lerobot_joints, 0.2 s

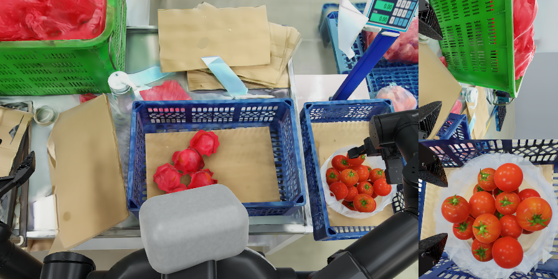R joints -95 -59 129 -59 85 -49 -11, 436 -573 209, 12 -5 -99, -7 100 -6, 74. L joints 0 10 60 -137 -10 57 -88, 377 455 509, 90 -34 -26, -35 -94 1, 92. Camera 12 -26 1397, 38 -1 -92, -2 -100 1
{"right_j1.pos": -94.7, "right_j2.pos": -59.2, "right_j3.pos": 128.6, "right_j4.pos": -59.0, "right_j5.pos": 85.0, "right_j6.pos": -49.4, "right_j7.pos": -10.6, "right_grip.pos": 80, "left_j1.pos": 0.4, "left_j2.pos": 10.5, "left_j3.pos": 59.8, "left_j4.pos": -137.2, "left_j5.pos": -9.8, "left_j6.pos": 57.3, "left_j7.pos": -88.2, "left_grip.pos": 100}

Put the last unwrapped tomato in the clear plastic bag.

{"right_j1.pos": -106.0, "right_j2.pos": -67.7, "right_j3.pos": 128.5, "right_j4.pos": -71.6, "right_j5.pos": 85.6, "right_j6.pos": -57.2, "right_j7.pos": -5.2, "right_grip.pos": 82, "left_j1.pos": 0.4, "left_j2.pos": 10.5, "left_j3.pos": 59.8, "left_j4.pos": -137.2, "left_j5.pos": -9.8, "left_j6.pos": 57.3, "left_j7.pos": -88.2, "left_grip.pos": 100}
